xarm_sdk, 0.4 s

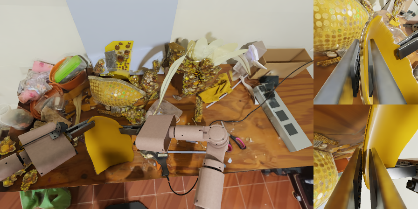R 536 -88 92, 24 86 -45, -80 44 41, 6. L 554 25 128, 57 -76 -31, -71 -64 28, 6. Camera 351 -137 683, 43 -13 -90, -10 -99 9
right.set_servo_cartesian([536.4, -87.8, 91.8, 137.6, 52.6, -154.7])
right.set_gripper_position(61)
left.set_servo_cartesian([554.4, 25.0, 128.4, 138.6, -65.4, -9.2])
left.set_gripper_position(64)

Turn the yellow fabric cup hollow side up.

right.set_servo_cartesian([537.0, -84.1, 60.0, 132.5, 39.0, -157.7])
right.set_gripper_position(0)
left.set_servo_cartesian([566.8, 31.3, 88.5, 133.2, -51.2, -3.5])
left.set_gripper_position(0)
